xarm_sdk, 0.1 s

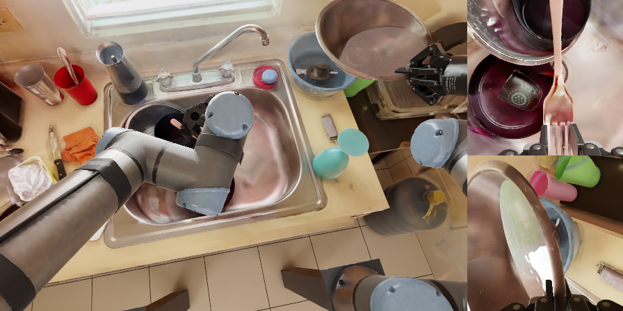R 473 -466 400, 68 20 -71, -68 -20 -70, 11. L 412 -23 237, 19 5 -98, 68 -73 9, 25. Camera 146 -5 895, 36 -7 -93, -18 -98 0
right.set_servo_cartesian([473.2, -466.2, 400.5, -135.3, -0.1, -73.7])
right.set_gripper_position(104)
left.set_servo_cartesian([411.5, -22.5, 237.1, 174.7, -9.9, 44.1])
left.set_gripper_position(246)

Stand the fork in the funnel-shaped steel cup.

right.set_servo_cartesian([473.2, -466.1, 400.4, -135.3, -0.1, -73.7])
right.set_gripper_position(0)
left.set_servo_cartesian([446.7, 64.4, 301.7, 163.2, -11.9, 65.6])
left.set_gripper_position(0)
